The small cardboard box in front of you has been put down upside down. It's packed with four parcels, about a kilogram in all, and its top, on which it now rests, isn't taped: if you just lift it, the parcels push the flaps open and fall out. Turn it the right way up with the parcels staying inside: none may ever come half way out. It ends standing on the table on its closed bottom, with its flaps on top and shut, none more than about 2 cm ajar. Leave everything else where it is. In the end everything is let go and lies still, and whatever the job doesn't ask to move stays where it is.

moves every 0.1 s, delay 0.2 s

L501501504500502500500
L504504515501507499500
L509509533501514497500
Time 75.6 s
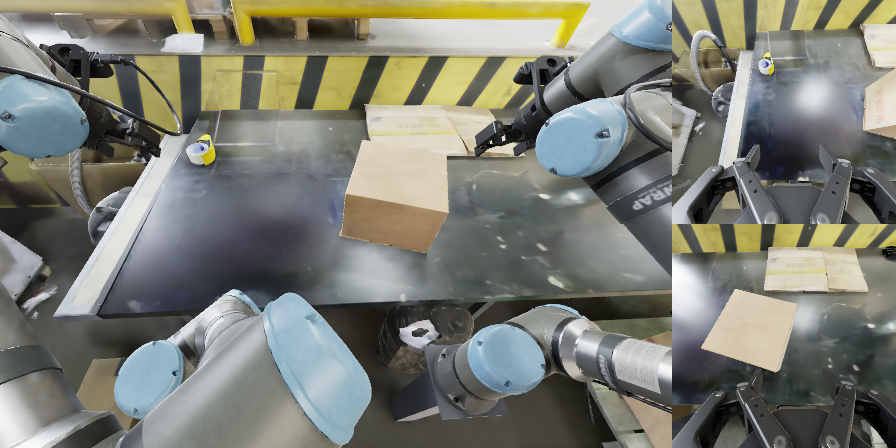C551 R593593379496589545600501507087 L401589367497588547600501504087

L516515550502522495500
L525522564503528494500
L536530573505533493500
L549539579506536492500
L563548581507539490500
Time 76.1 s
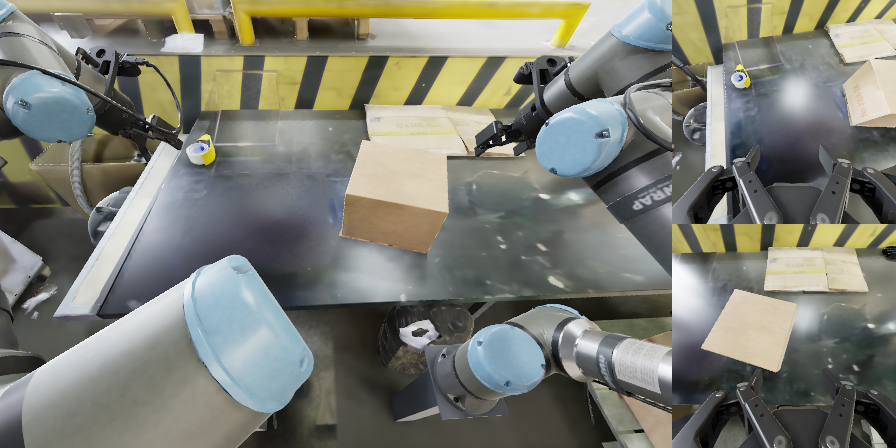C551 R593593379496589545600501507087 L411599394525585547593493463087

L577558579508540489500
L589566572509541488500
L600573561510539487500
L606577547510537486500
L609580532510534486500
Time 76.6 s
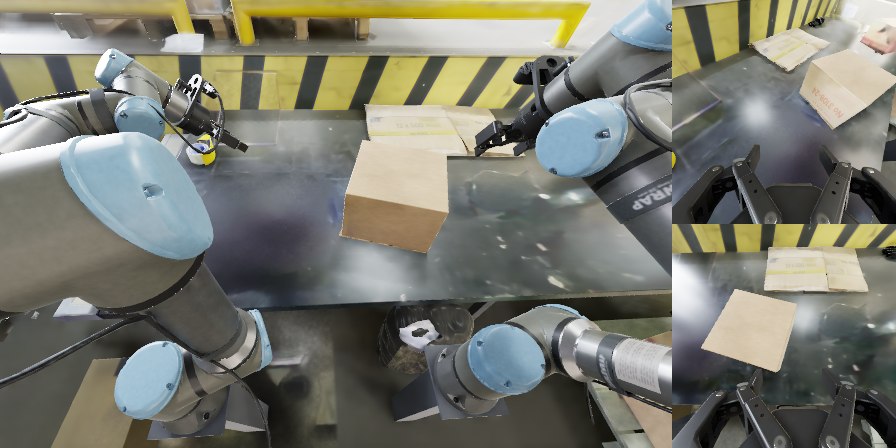C551 R593593379496589545600501507087 L445624425561573531556489418087

L606579517510531486500
L599575505509527487500
L587568495507522488500
L571557490506518490500
L553543489505513492500
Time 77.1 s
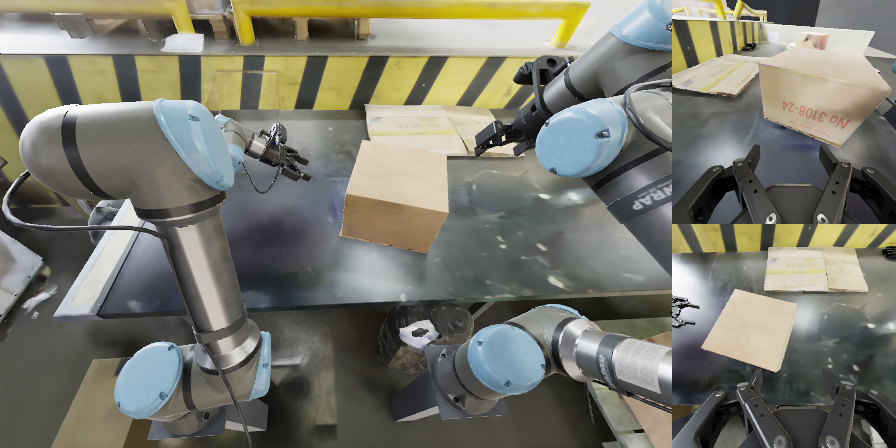C551 R593593379496589545600501507087 L492660434584554505509496401087

L532526492503508495500
L514511496501503497500
L503503499
hold
hold
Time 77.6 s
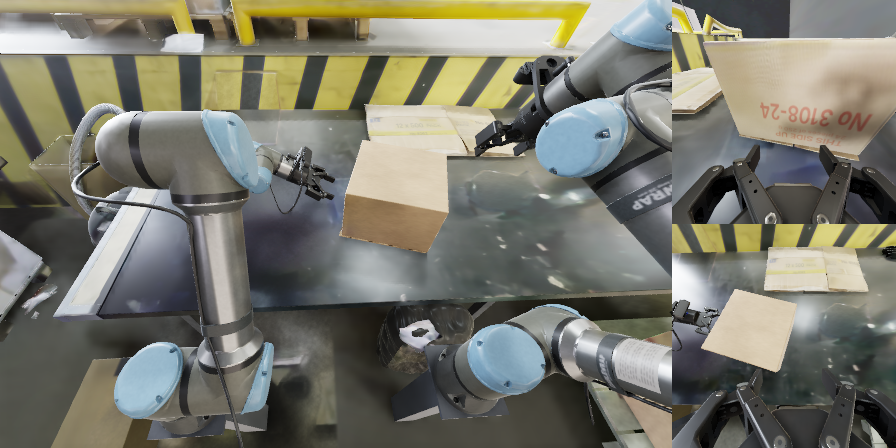C551 R593593379496589545600501507087 L506671431588547497497500400087

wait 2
R500501500
R499503502499498500500
R498507504498495499500
R498511507497492499500
R498514509496490498500
R498518510495489499500
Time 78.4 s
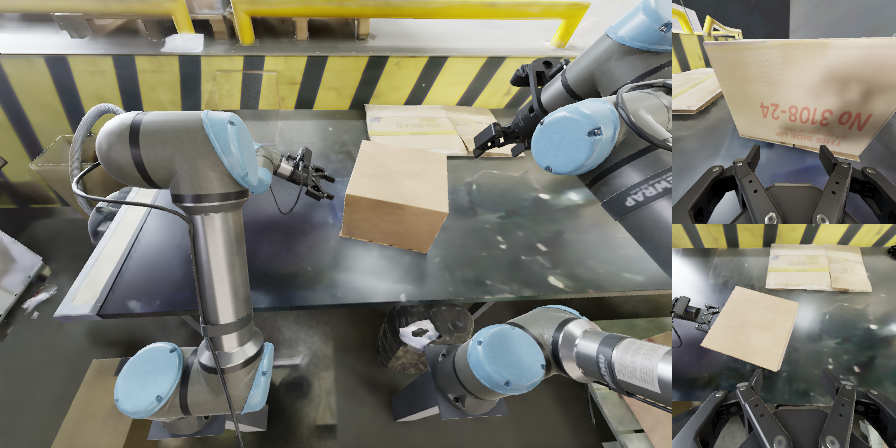C551 R593595381494590543599500512087 L506671431588547497497500400087

R497521512495487499500
R497523514495485500500
R498526515494483500500
R500529515494482501500
R501530516496481502500
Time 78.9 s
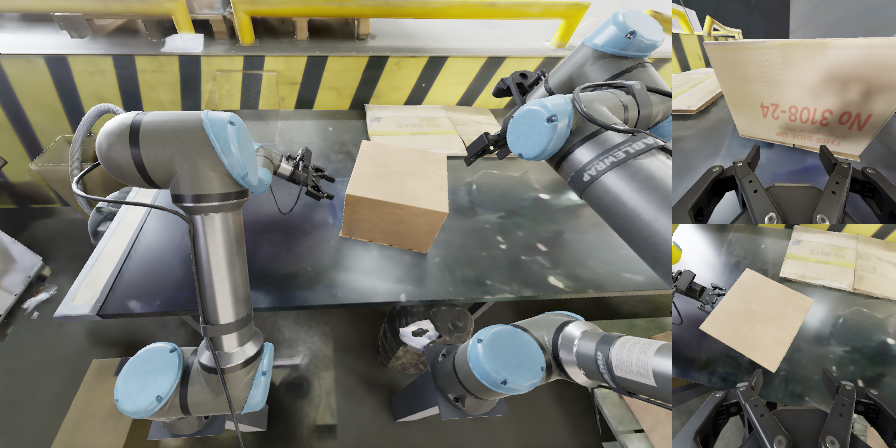C551 R592605386487593533594501534087 L506672431588547497497500400087

R503531517497480503500
R504533516497479505500
R506534516498479506500
R507534516500479507500
R509534516501480507500
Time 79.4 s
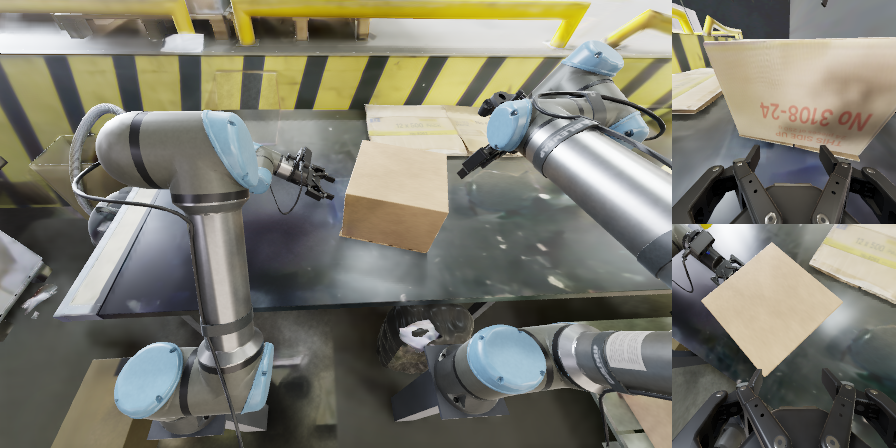C551 R593621394471593520576510564087 L506672431588547497497500400087

R511534515502480508500
R512533514504481509500
R514531513506483510500
R514531512506484510500
R515530510507485510500
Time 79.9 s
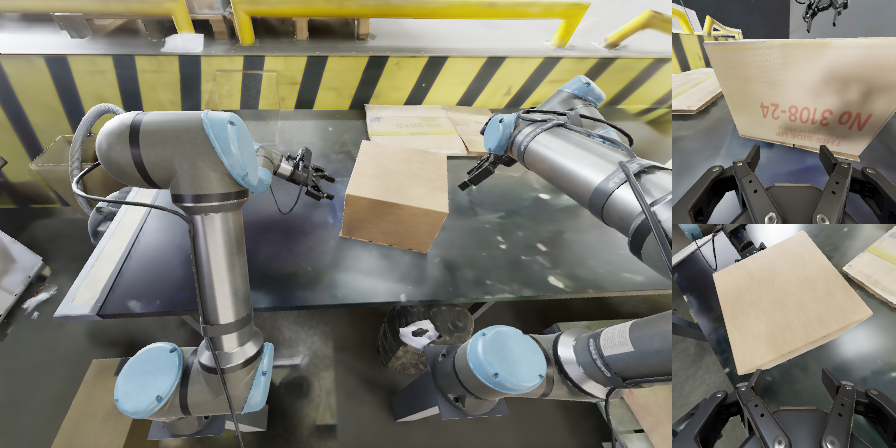C551 R598635400455588514553514583087 L506672431588547497497500400087

R515528510508486509500
R516525509509488509500
R515524507509490508500
R515520506509492507500
R513518505509493506500
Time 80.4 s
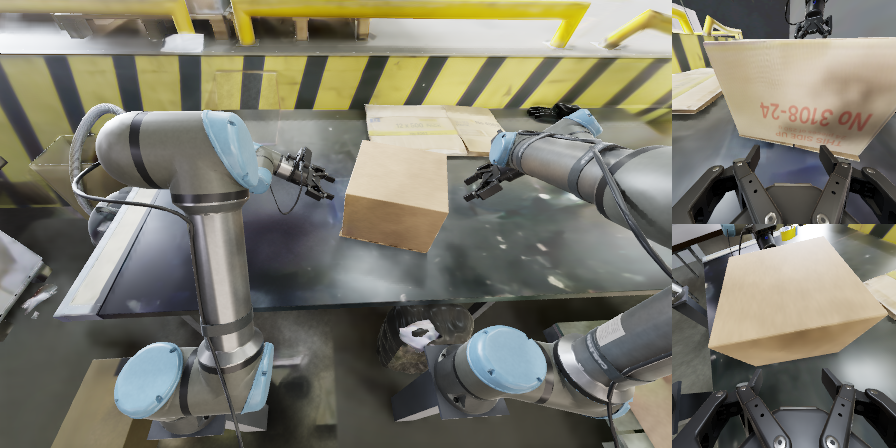C551 R605649405438578513531508595087 L506672431588547497497500400087

R512516503507494506500
R510513502506495505500
R507509502504497503500
R504505502503498501500
R502502502
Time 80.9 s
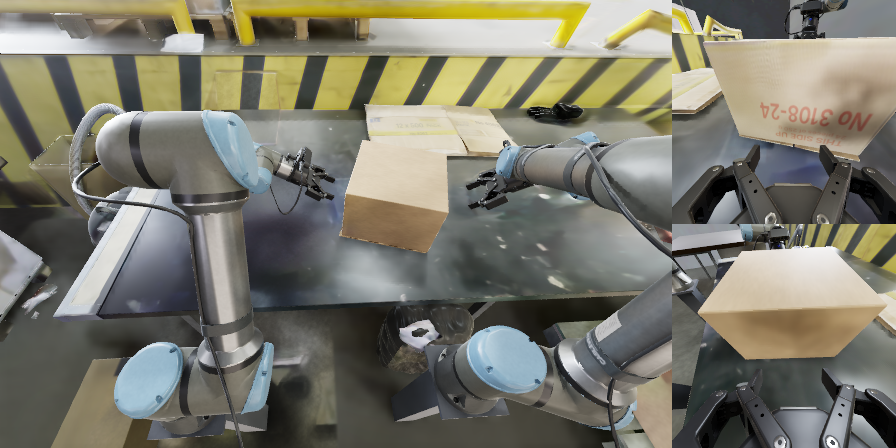C551 R610655406432571515523501597087 L506672431588547497497500400087

hold
hold
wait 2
R496503501 L503500500
R491507502 L506501499
R486510503 L508501498
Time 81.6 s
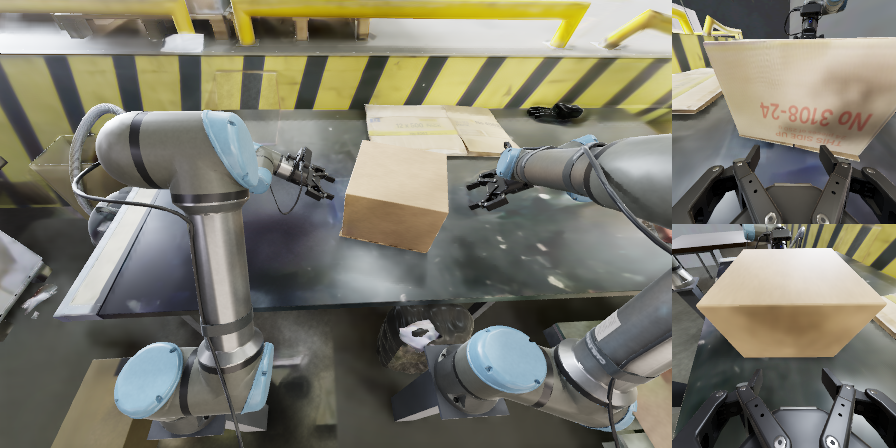C551 R610655406431571516523500597087 L507672431588547497497500400087

R486510503 L508501498500500499500
R486510503 L508501498
R486510502 L508502498500500498500
R486510503 L509502498
R491507501 L506501499
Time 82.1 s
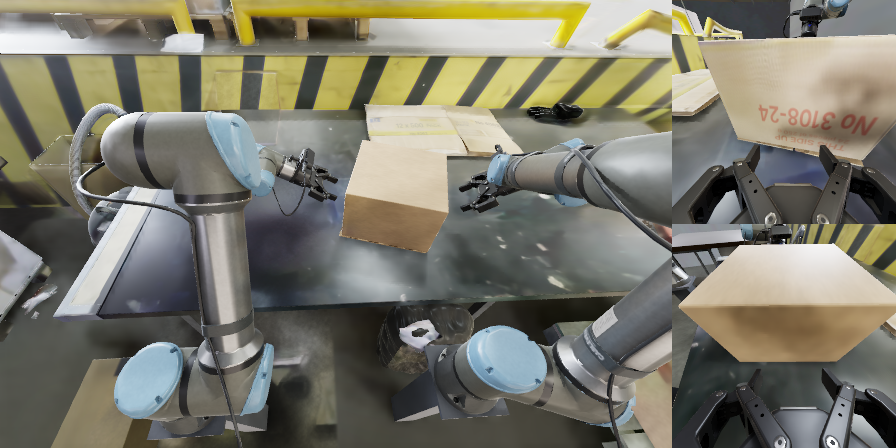C551 R604659408431571516523500597087 L510672430589546498497500400087

R491507502 L506501498
R489508502 L506501498500500499500
R486511503 L508502498
R486511502 L508502498499500498500
R487510502 L509502498
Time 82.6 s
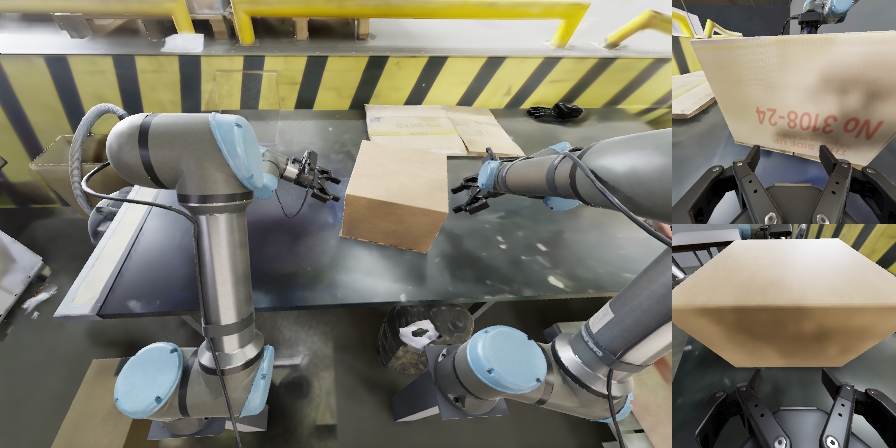C551 R599663409431571516523500597087 L513673430590544498497500400087

R486510502 L509501498
R486510503 L509501498500500499500
R490507501 L505500499
R494504501 L505500499
R495501500 L505500499
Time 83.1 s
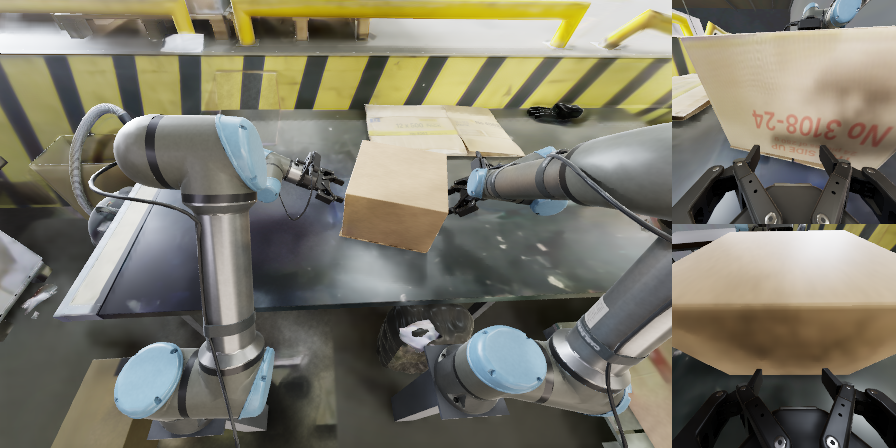C551 R594667410431571516523500597087 L516673429591542498497500400087

R494501501 L506500498
R494501500 L506500498
R495494501 L505500498
R495489500 L504500498
R496483501 L502500498500500499500
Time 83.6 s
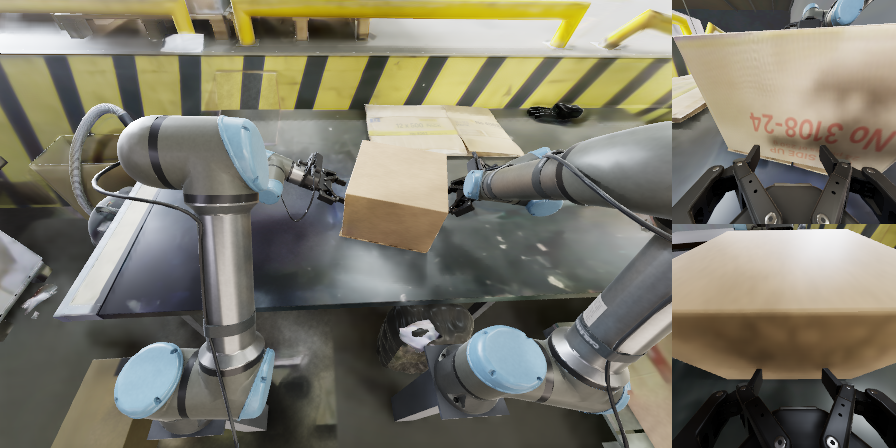C551 R592667411431571516523500597087 L518673429591542498497500400087

R496483501 L502500498
R497487501
R497488501500499500500 L501499498500500499500
R497486501 L500499497
R496483501501498500500 L500499496
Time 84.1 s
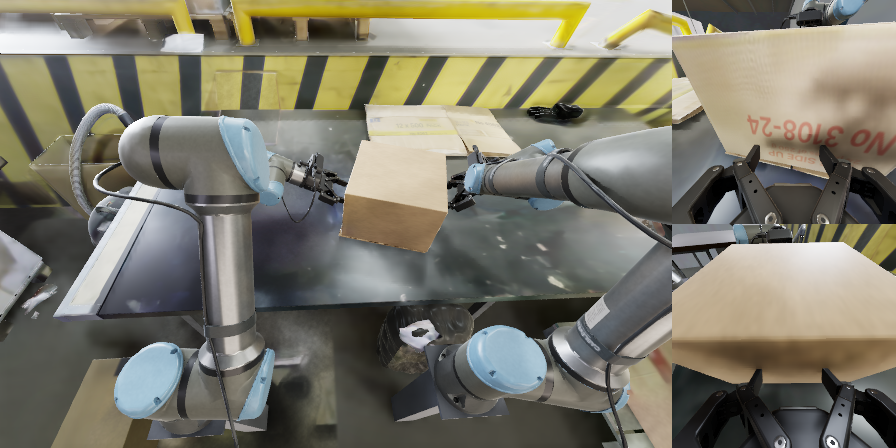C551 R590661411431571515523501597087 L518673428591541498497500400087

R495482500 L499499497500500499500
R496487501 L500498497
R495487501500498501500 L500498496
R494486501 L500498495500499499500
R493482501500497500500 L500498494
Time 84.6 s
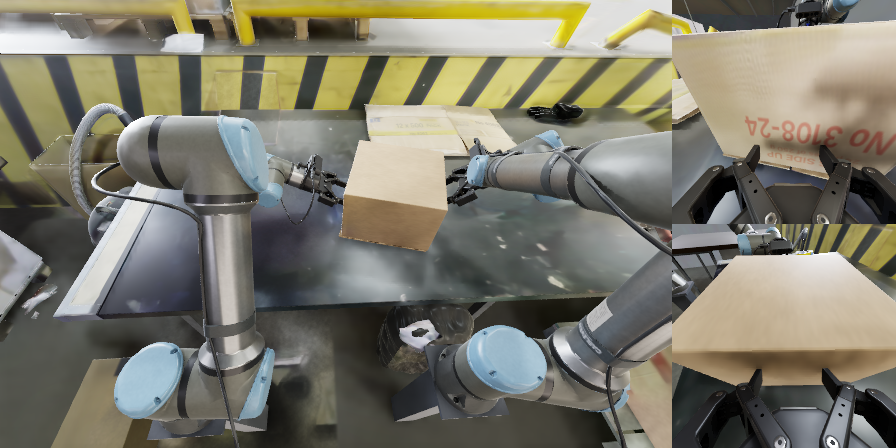C551 R589655411431571514521500598088 L518674427592540498498500400088

R493482500 L500498494
R495487500 L501498495
R494488500500498501500 L501498495500500499500
R494486501 L501497494
R492482501501497501500 L501497493500499498500
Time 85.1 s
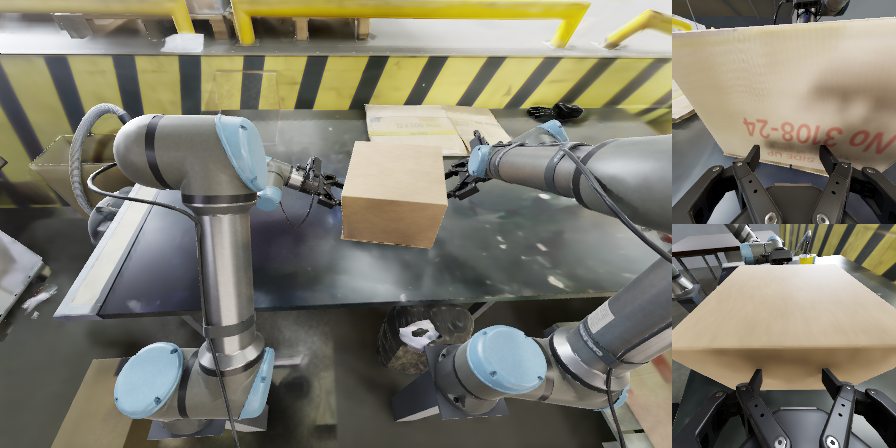C551 R587649411431571512518501598088 L517673425592539499499499400088

R492482500501497500500 L501497493
R494488500 L501497495
R494488500 L501497494
R493488500500498500500 L501497494
R491483500500497500500 L501497492501499499500
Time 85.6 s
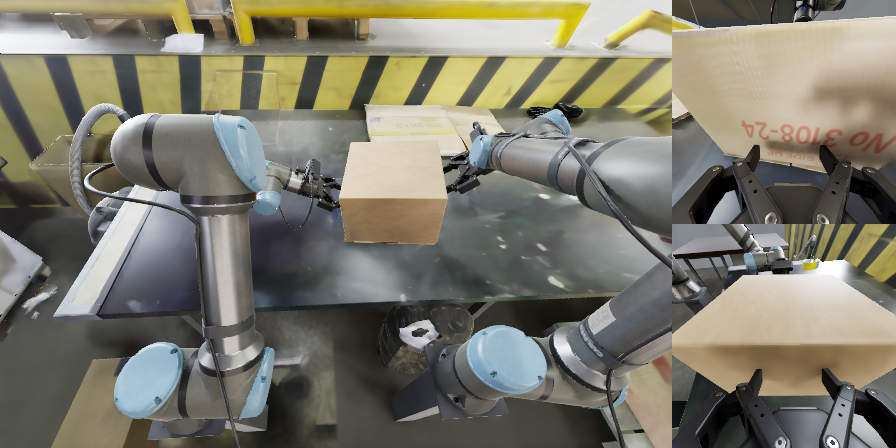C551 R585643411430571510515500599088 L517673422593538500500499400088

R492484500500496500500 L501497492
R494489500 L501497494
R494489500500498500500 L502497495
R493487500500497500500 L502497494500499499500
R491483500500497500500 L502497492
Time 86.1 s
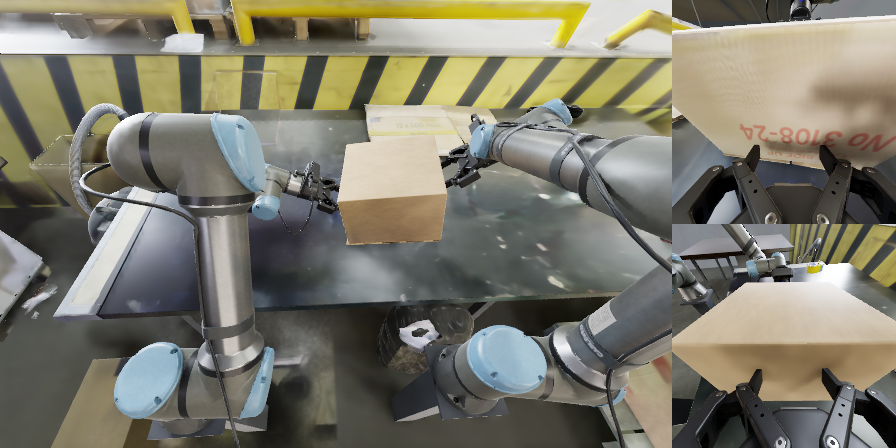C551 R583638412430571507511500599088 L517673419593537501501500400088

R491484500500497500500 L502497492
R490485500500497500500 L502497492
R491485500500496500500 L503497492501499499500
R490485500501496500500 L503497492
R491485499501497500500 L503497493
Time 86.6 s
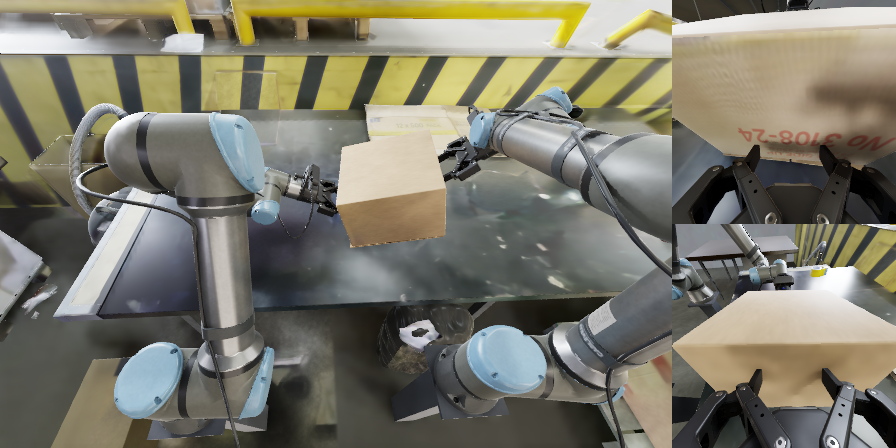C551 R579631412430571504506501600088 L517673416593536502502500400088

R490486499500497500500 L503498493500500499500
R490486500 L504498493
R489485500500497500500 L504498493500499499500
R491487499 L504498493
R490487499500497500500 L504498494
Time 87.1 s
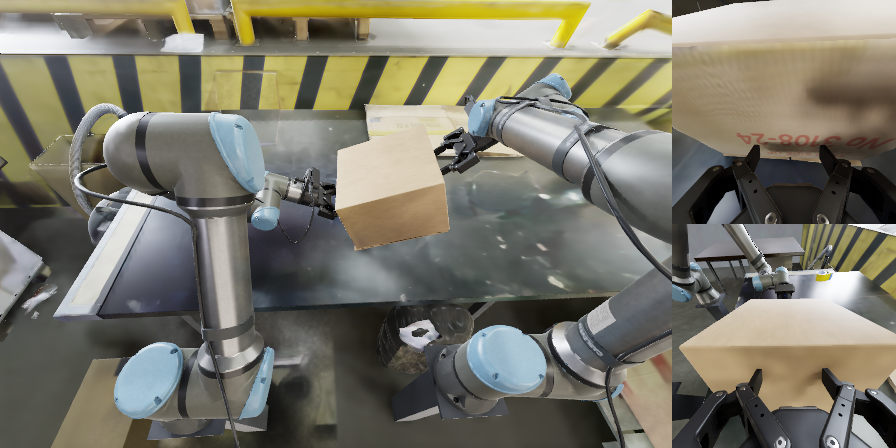C551 R575625412430571501502500600088 L518673413593535503504500400088

R490488500500497500500 L504499494
R488486500500497500500 L504499495500499499500
R490489499500497500500 L504499495
R490489499 L504499496
R489489499 L504499496
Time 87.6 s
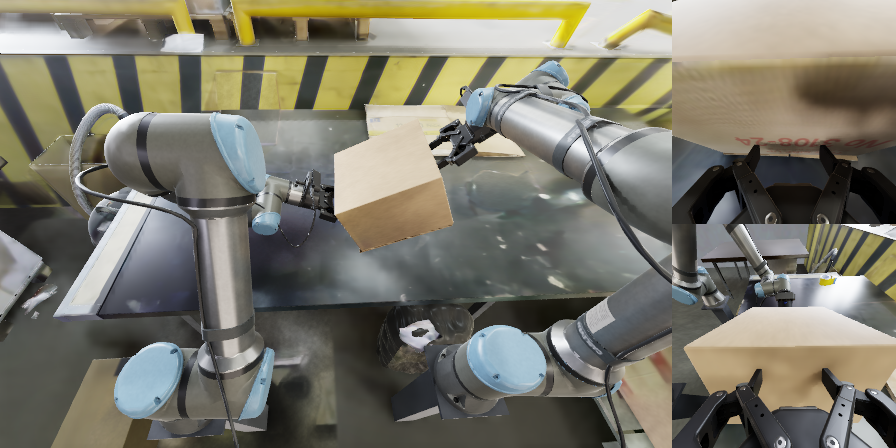C551 R571620412430571498498500600088 L519673411594535505505500400088

R488488500500498500500 L504500496
R490490499 L504500497
R490490500 L504500498
R488491499 L504501498
R486489499500499500500 L504501498
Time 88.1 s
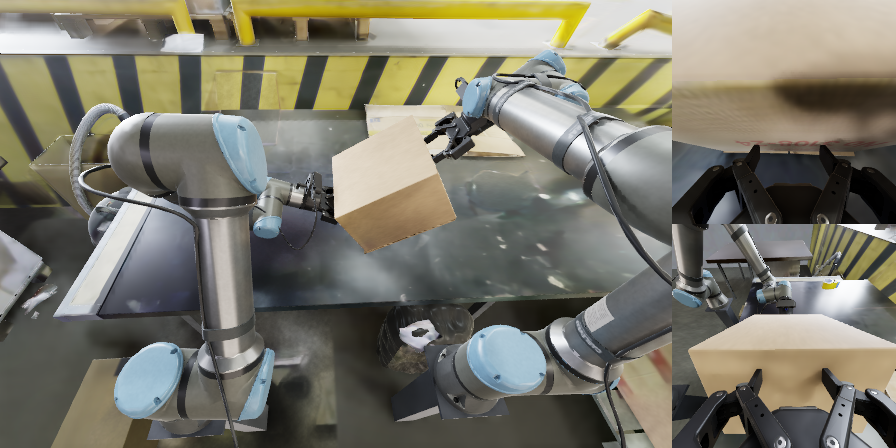C551 R567615412430571497495500600088 L520674409594534505505500400088

R490492499 L504500499
R490492499 L504500499
R488491499 L504501500
R485490499 L504502500500499500500
R490493500 L503501501
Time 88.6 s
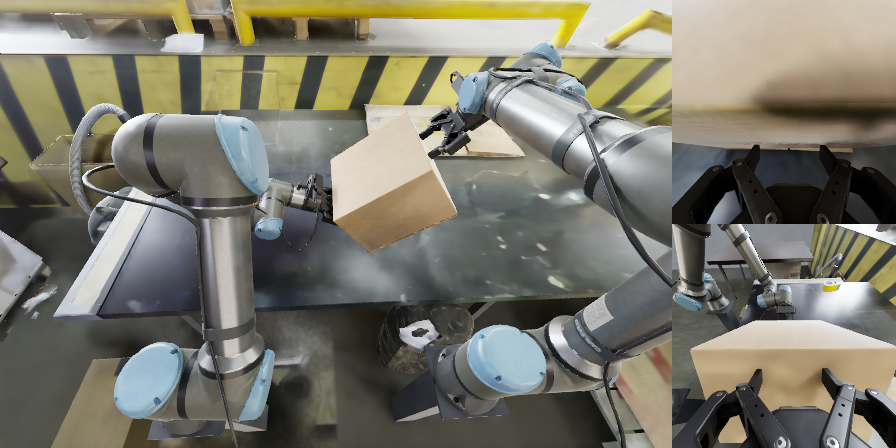C551 R562611411430571496495500600088 L521675409594534505505500400088

R490493500 L503501500
R488493500 L504502500500501501500
R484491499 L504503500
R484492499 L505503500
R484493499 L504504500
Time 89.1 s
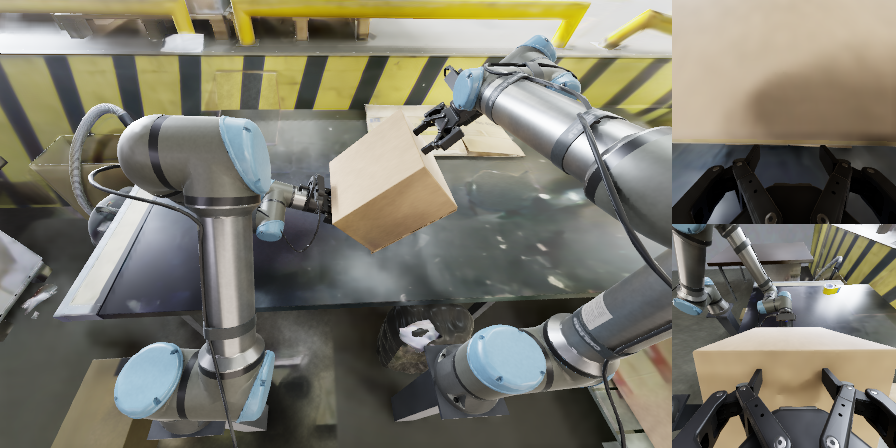C551 R557608412430571496495500600088 L522676409593536505506499400088

R484493499 L504504501500500501500
R484495499 L498502500
R484496499 L493500500
R484497499 L488498499501500501500
R484497498 L488498500
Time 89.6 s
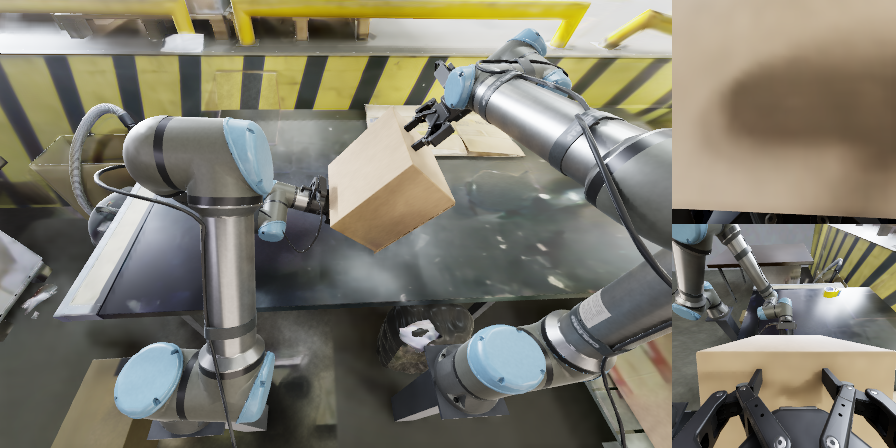C551 R549606411430571496495500600088 L522678409593536505506499400088

R484497498 L487498500500500502500
R484497498 L487498500
R484497498 L487498500
R484497498 L488499500501500501500
R489498498 L492499500
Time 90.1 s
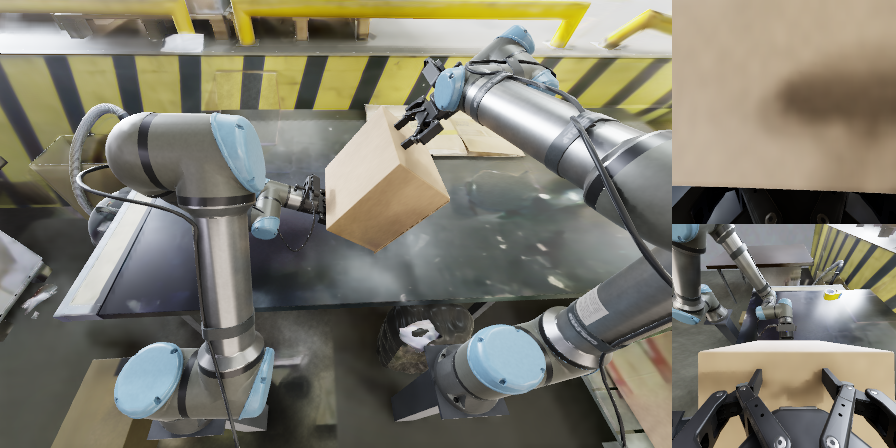C551 R542604411430571496495500600088 L516678409592538505506499400088

R489499499 L491499499500500502500
R488500499 L489498500
R484500498 L485498500500500502500
R484501498 L485499500501500502500
R483500498 L485499499500500503500
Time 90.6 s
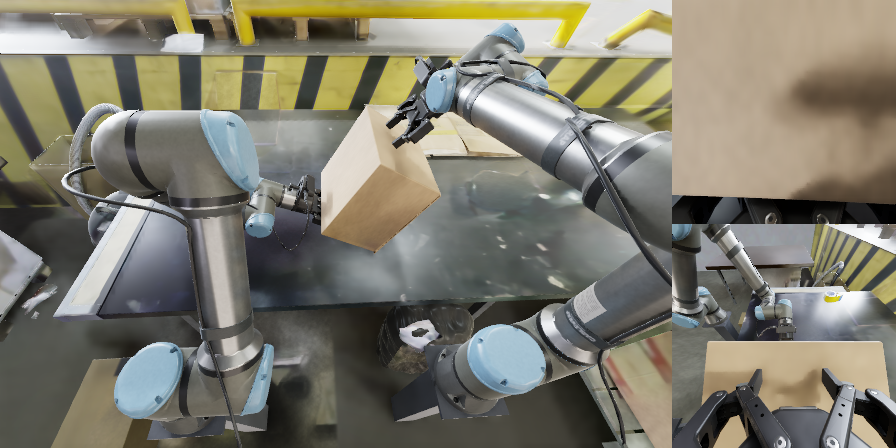C551 R536604410430571496494500600088 L510678409591540505506500400087

R483499499 L485499499
R483500498 L485499500500500502500
R485500499 L486499500
R497503499 L489502500501500502500
R508504500 L492505500500500502500
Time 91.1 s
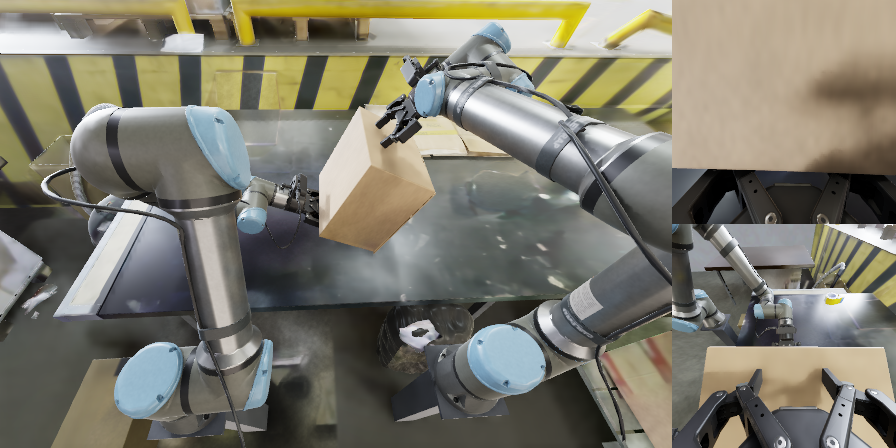C551 R529603410430571496494500600088 L504678408590543505506500400087

R516505500 L494508500
R516504500 L495508500500500502500
R516504500 L494508500
R516504500 L494509500500500502500
R512503499 L496507500
